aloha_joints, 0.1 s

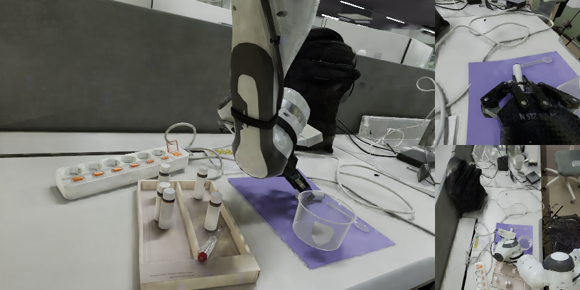R joints 40 60 -45 -119 -13 149 -57, 495 -215 21, -18 -74 -64, -97 24 -1, 23. Camera 78 330 350, 80 -48 -36, -45 -88 18
[0.705, 1.055, -0.783, -2.073, -0.222, 2.596, -1.003, 0.26]

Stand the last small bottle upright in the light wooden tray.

[0.723, 0.965, -0.819, -2.091, -0.228, 2.553, -1.055, 0.00]
